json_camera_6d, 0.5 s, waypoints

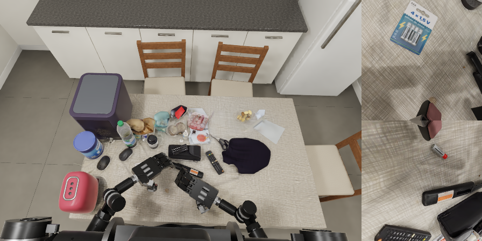R 86 437 1266, -74 47 47, -20 -83 52, 113, tips -36 86 166, 55 205 223, 49 232 198, 53 250 165. L -145 360 1248, 79 55 27, -6 52 -85, 115, tips -32 -93 163, 49 -213 208, 46 -239 182, 45 -258 151. Camera 1371, 0 -47 -88
{"right": {"position": [0.086, 0.437, 1.266], "rotation": [-0.640, -0.296, -0.709, -0.195, -0.830, 0.522], "gripper": 0.113, "thumb": [-0.036, 0.086, 0.166], "index": [0.055, 0.205, 0.223], "middle": [0.049, 0.232, 0.198], "ring": [0.053, 0.250, 0.165]}, "left": {"position": [-0.145, 0.360, 1.248], "rotation": [0.608, -0.659, -0.442, -0.062, 0.516, -0.854], "gripper": 0.115, "thumb": [-0.032, -0.093, 0.163], "index": [0.049, -0.213, 0.208], "middle": [0.046, -0.239, 0.182], "ring": [0.045, -0.258, 0.151]}}

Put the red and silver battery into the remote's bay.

{"right": {"position": [0.078, 0.439, 1.269], "rotation": [-0.633, -0.278, -0.722, -0.175, -0.858, 0.483], "gripper": 0.113, "thumb": [-0.035, 0.086, 0.166], "index": [0.054, 0.205, 0.223], "middle": [0.049, 0.232, 0.198], "ring": [0.053, 0.250, 0.165]}, "left": {"position": [-0.145, 0.360, 1.248], "rotation": [0.608, -0.659, -0.443, -0.063, 0.517, -0.854], "gripper": 0.115, "thumb": [-0.032, -0.093, 0.163], "index": [0.050, -0.213, 0.208], "middle": [0.047, -0.239, 0.182], "ring": [0.045, -0.258, 0.151]}}
